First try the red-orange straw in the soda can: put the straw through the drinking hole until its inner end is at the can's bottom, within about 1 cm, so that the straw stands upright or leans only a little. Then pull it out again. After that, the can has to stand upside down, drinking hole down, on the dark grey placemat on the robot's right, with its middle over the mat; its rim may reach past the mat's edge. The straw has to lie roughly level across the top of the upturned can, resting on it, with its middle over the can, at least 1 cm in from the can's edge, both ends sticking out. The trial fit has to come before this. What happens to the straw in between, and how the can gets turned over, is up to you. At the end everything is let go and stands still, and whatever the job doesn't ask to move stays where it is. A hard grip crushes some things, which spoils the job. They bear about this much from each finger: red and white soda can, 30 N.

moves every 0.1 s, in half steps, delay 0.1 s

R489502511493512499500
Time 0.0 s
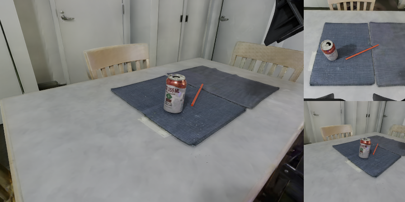C528 R580514366454568557577499564073

R477504523486522499500
R460512542476540499500
R449530549465552496500
R447550552462564493460
R448562551461570492460
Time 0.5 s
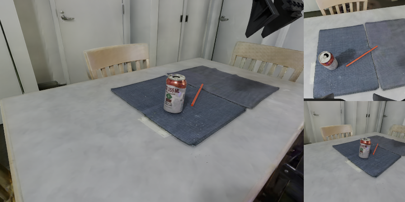C528 R569513376463573558588507547059

R450576548466576491466
R452584546470580489488
R454598543477582487507
R454608543484584485500
R461620538492582484500
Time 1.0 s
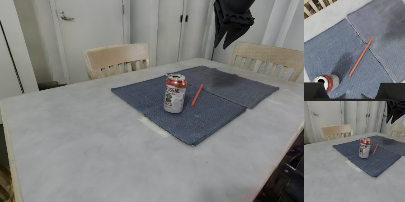C528 R552526388490582557600509503026

R466628534498580483500
R480618522502570484500
R491602518505560484500
R511566506504542485500
R520534500501526488500
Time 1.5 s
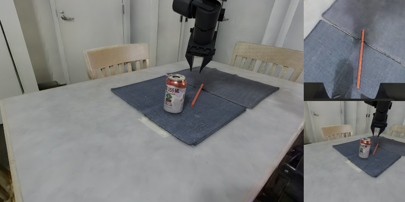C528 R542546395516581556594505466026

R526518492499514489500
R519512495500508490500
R515514497499506492500
R514514495499504492500
R511514496498502493500
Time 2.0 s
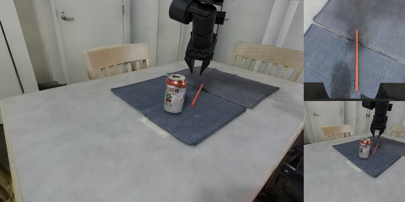C528 R545546394522580556592503460026

R507516498496500495500
R504516498
R501514498
R501512498
R500504500
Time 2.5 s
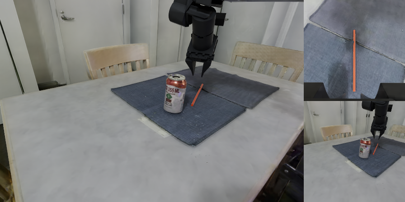C528 R546548394524580555591500460026

hold
R497496500
R497496500
R497496500
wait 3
R505516514
R512536530
R520566549
R528584568
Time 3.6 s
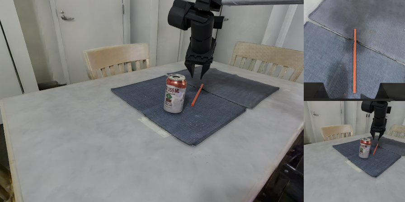C528 R546553396525580555592498461026

R528586578
R521588580504500505500
R509586557504496505500
R497582536502494504500
R493566515
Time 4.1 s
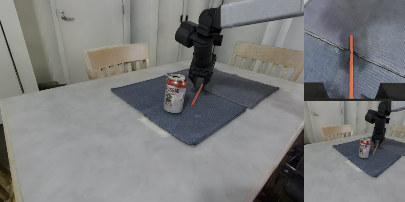C528 R554568409526580554591499458026

R487550510
R489536504
R493532502
R497528498
R498524496
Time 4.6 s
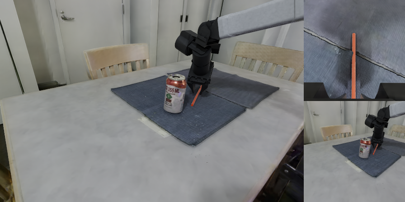C528 R553572411524579557592501460026

R499522494
R501524493
R501524493
R501524493
R503522492
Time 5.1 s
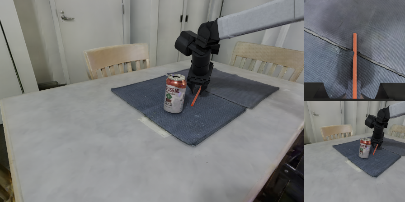C528 R553573411523579556592502460026

R502514494
R500506497
hold
R498496503
R498496503
R498496503
R498496503
R498496503
R498496503
R496496502
R496496502
R499496502
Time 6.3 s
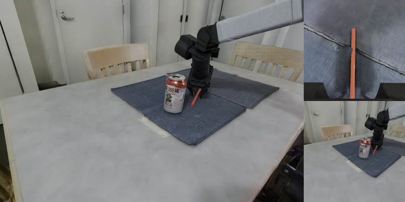C528 R553575410524580555592500460026

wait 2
R500498500
R500502500
R500502500500502500473
R500502500500502500473
R501502498498502499487
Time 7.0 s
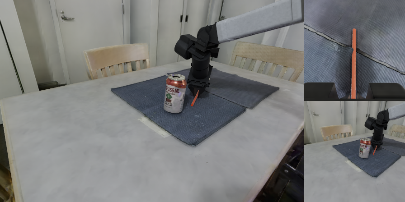C528 R552575410523580555592501460005

R503502500498500499495
R504502498498500499495
R506504495498500499495
R505504494
R505504494
R504502495
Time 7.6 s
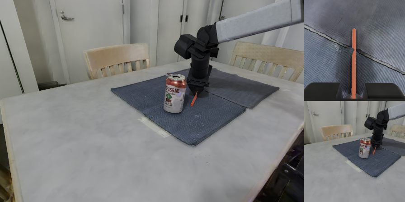C528 R552575410523580556592501460005

R504502495
R504502495
R504502495
R504502495
R504502495
R504502495
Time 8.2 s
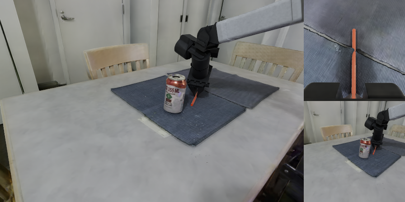C528 R552575410523580556592502460005

R504502495
R505502496
R504502495
R502502497
R500498500
R496494505502500501495
R494482508503500502495
R490472510505500504495
R493452509
R494432508
R494408505506502505495
R491386505508502509495
R492360491509504517495
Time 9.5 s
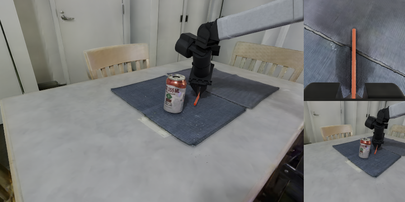C528 R555572408526581552592496460005

R492340474510506523495
R492318451508510539495
R489312433503512548495
R485324425495516559495
R478338427487518566495
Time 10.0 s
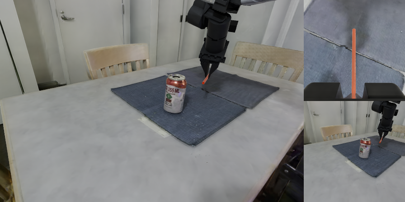C528 R556544397514585550589511455005

R472364435477520568495
R469382438470520571495
R467394454466522570495
R463390466465522571495
R451386475464522573495
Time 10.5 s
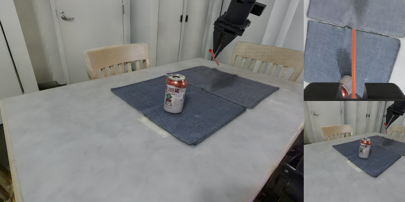C528 R552527385487594530574529439005

R445384480464520573495
R442394483463518567495
R443410486461516563495
R446434491462514552495
R451454498464512543495
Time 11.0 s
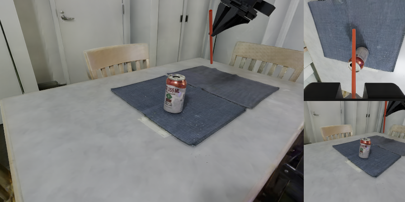C528 R545511381455589511552536423005

R456464504470510535495
R461464508475508532495
R464460510479508530495
R467458513481508531495
R467462513481508528495
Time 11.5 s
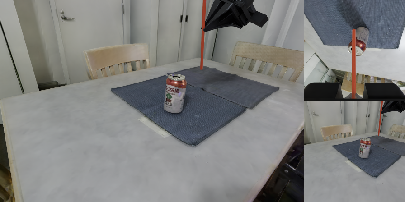C528 R539509380442581495543526414005

R468464515481506528495
R465466519482506526495
R467468517482506526495
R468466515480506525495
R468464515479506527495
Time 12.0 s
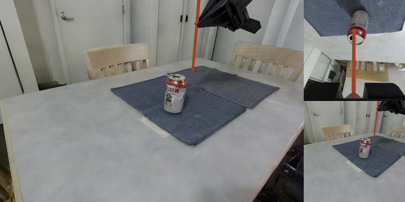C528 R534507380433572485538516409005

R467466520482506526495
R468468518480506525495
R470468522486504525495
R473468522490504523495
R480470522498504519495
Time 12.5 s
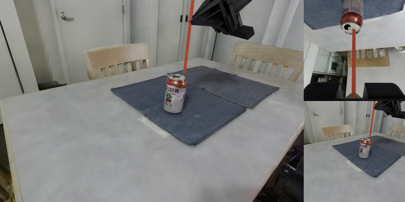C528 R529505380426562475534504406005

R486472517505504514495
R491474518509502512495
R492478517508502509495
R492480517508502509495
R492480517508502509495
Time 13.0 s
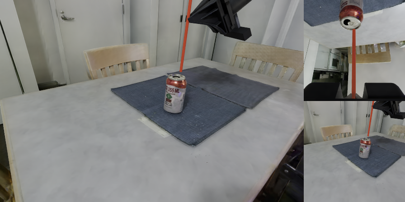C528 R528504381424560475533503406005

R493484515509502507495
R497490513506502505495
R500496510
R501498506
hold
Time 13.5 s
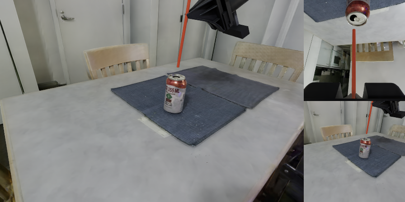C528 R528502383422558478532507406005

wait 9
R500508503
R501516506
R501526506
R501534508
R502534507
R504516505
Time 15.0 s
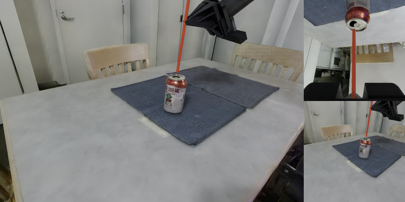C528 R527508384423559476532503405005

R505504504506500505495
R504490501509500505495
R507490501510502500495
R508490499511502499495
R510490500510502497495
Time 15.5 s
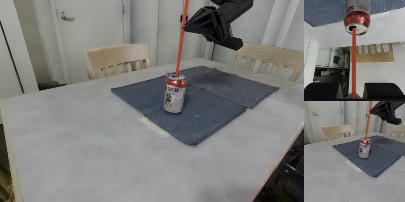C528 R526510384421556475533504406005

R508490499510502497495
R508490499510502497495
R510492500508502496495
R507492501507502498495
R506488499
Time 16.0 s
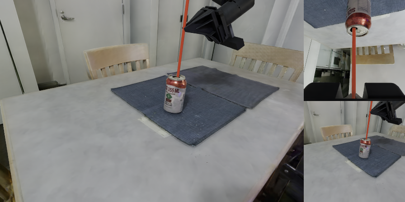C528 R527511384422559477532506406005

R502486497
R501486498
R500492497
R498496499
hold
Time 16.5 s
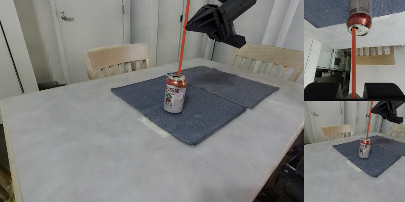C528 R528509384422559478532507406005

hold
R498492499
R498484499
R495478496
R492474494
R489490491
R486508489494498498495
R487524490491498495495
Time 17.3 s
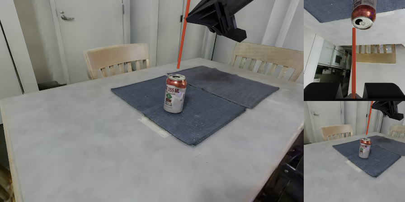C528 R528504384421558480532511406005

R489530494491500495495
R489534494491500495495
R489532494492500497495
R489518494
R489506494
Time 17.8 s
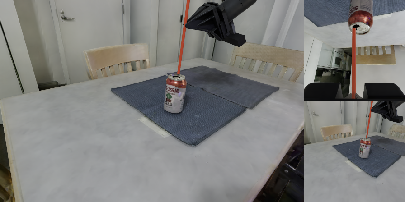C528 R527509385422559479531508405005

R489498494
R491498493
R492498491
R493498492
R496500495
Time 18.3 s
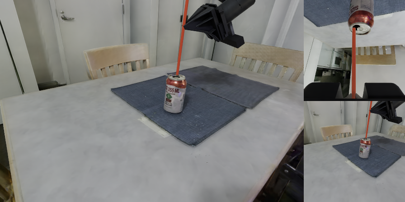C528 R526509384422558478532508406005

hold
hold
hold
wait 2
R501502498
R500506500
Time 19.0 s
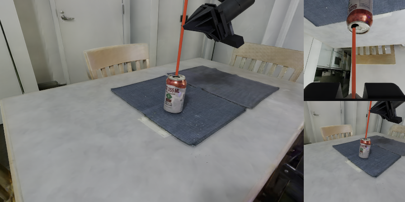C528 R526509383422558478532507405005

R500510500
R499512502
R499516502
R498512503
R498510503
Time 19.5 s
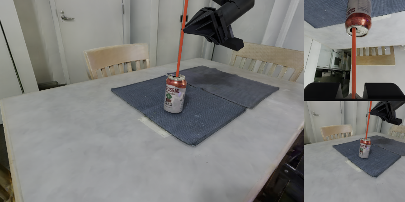C528 R526512383422559478532506405005

R498504503
hold
hold
hold
hold
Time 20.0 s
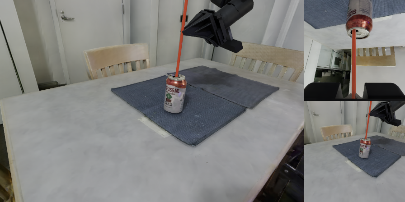C528 R526512384422558478532507405005

hold
R500508500
R499516502
R498532503
R495542506498500499495
R494556508
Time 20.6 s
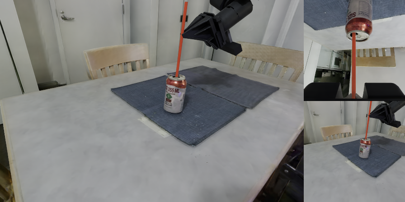C528 R526516383422559478532506405005

R493564509498500499495
R491576511
R492580514500500497495
R492580514
R492582514
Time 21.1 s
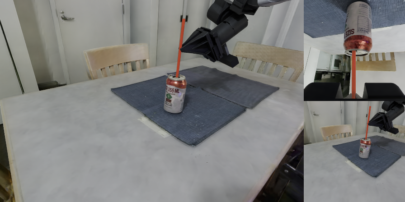C528 R526525384422558478532506405005

R493580512
R493576512496500495495
R493570512496500495495
R494568511495500494495
R497564508493500492495
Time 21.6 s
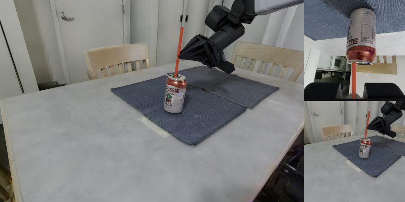C528 R525530385421558479532508406005

R498560506493500492495
R499556504493500492495
R499554504493500492495
R499554504493500492495
R499554504493500492495
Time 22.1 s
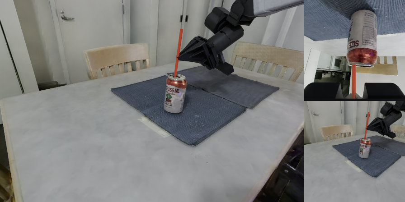C528 R525531385421558479532508405005

R500548503493500492495
R500532503496500495495
R502512501
hold
R501494498
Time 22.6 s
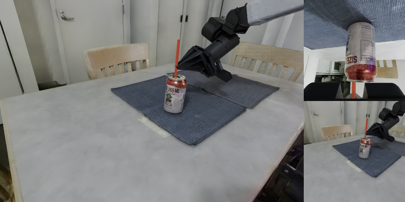C528 R525538386423560477532504405005

R501494498
R501496498
R500496500
R501496498
R500494500
R500494500
R500494500
R500494500
R501482498
R502466497
R505444494
R503420492504500505495
R502398494507500508495
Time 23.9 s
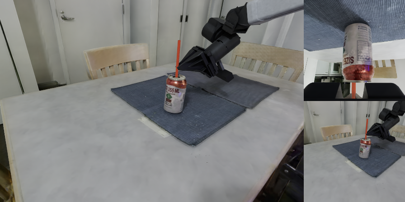C528 R526537385425561475532501405005

R503384492508500509495
R503376492508500509495
R506380489507500508495
R507388488505500506495
R508394483504500505495
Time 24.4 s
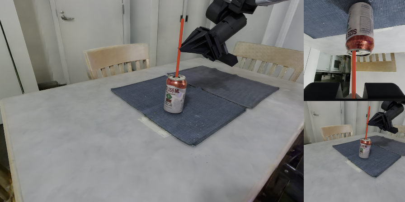C528 R526521384423559478532506405005

R508398483
R509398482
R514404483505496504495
R518420484508494503495
R531454483519484502495
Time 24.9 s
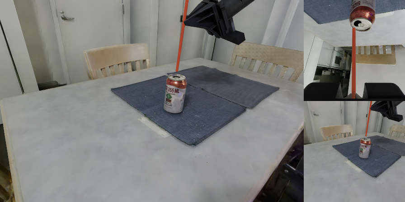C528 R527501383420558481533514407005

R539488485527476501495
R551516489540468498495
R561526497548466500495
R565528498557462501495
R565524495564458502495
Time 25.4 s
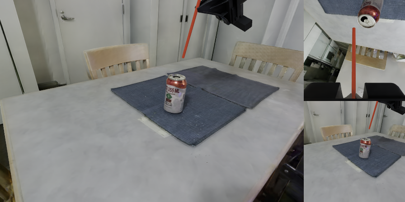C528 R535500381423561482547536420005

R565514488569454503495
R568500482572452505495
R570500481573450506495
R573504481573450506495
R571512487573450504495
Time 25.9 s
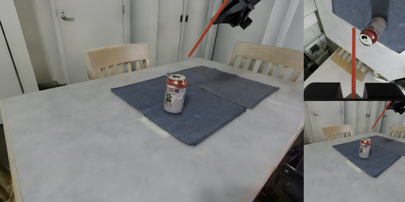C528 R547505379426566484565561455005

R567520492573450504495
R564526496576448503495
R565532498576448503495
R564538502576446503495
R564540506576446503495
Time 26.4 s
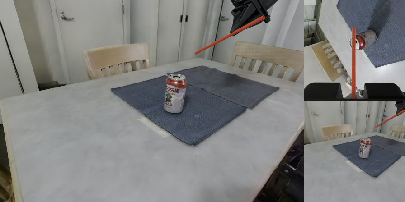C528 R561513375431571487571570501005

R561548509576444503495
R561554509577444502495
R561560512576444500495
R561562517576444500495
R560566521576442500495
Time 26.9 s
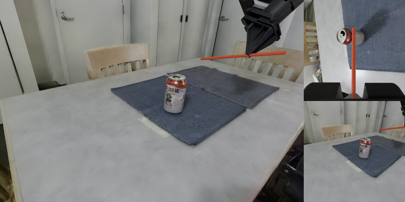C528 R573527372435575490563561548005

R558570523576440500495
R558576523575440498495
R557580524575440498495
R555580527571440497495
R552578531570442498495
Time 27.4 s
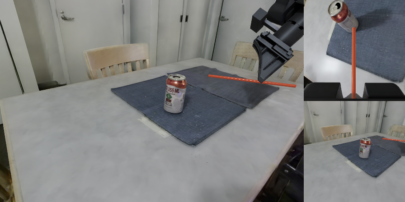C528 R586546369439579494539537584005

R546572536565446498495
R543568533561450497495
R530560536554458499495
R522556537548464500495
R512550537537476501495
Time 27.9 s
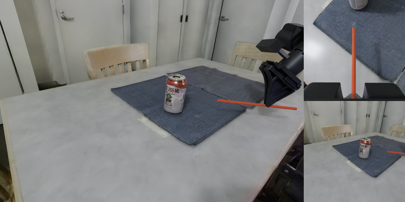C528 R595563369442582497513513598005

R505548536529484502495
R500544533520492503495
R499546527513496503495
R500536520509498502495
R499526517507500501495
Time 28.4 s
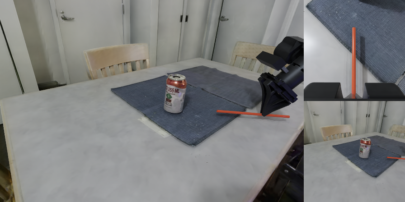C528 R596572371442581501506503600005

R499514517506500502495
R499510514
R500510510
R501508506
R501508506
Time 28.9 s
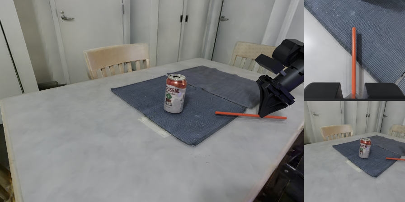C528 R596573373442581503506500600005

R502506504
R500504503
hold
hold
hold
